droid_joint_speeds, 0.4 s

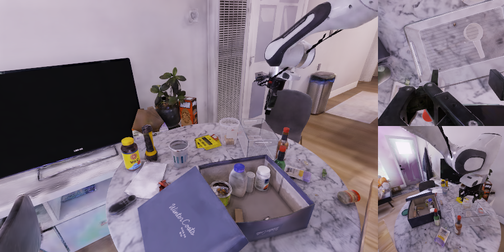R joints -19 22 -9 -106 19 130 113, 589 -271 238, 11 13 -98, 46 -89 -7, 67. Camera 249 586 600, 65 -61 -45, -70 -71 -5

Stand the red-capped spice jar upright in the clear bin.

[-0.06, -0.22, -0.01, -0.32, 0.02, -0.02, -0.23, 0.24]
